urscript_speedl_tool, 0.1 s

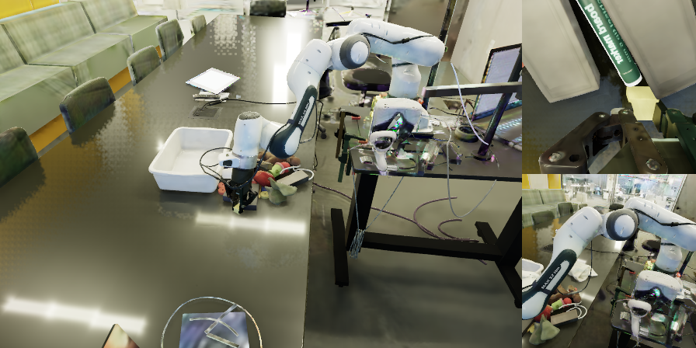R -81 816 943, -14 97 -21, 82 -1 -58, 25. Camera 833, 0 58 82, 100 0 0

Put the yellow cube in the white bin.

speedl(in_tool([-0.001, -0.001, 0.006, 0.01, -0.01, 0.04]), a=5)
rq_move(255)
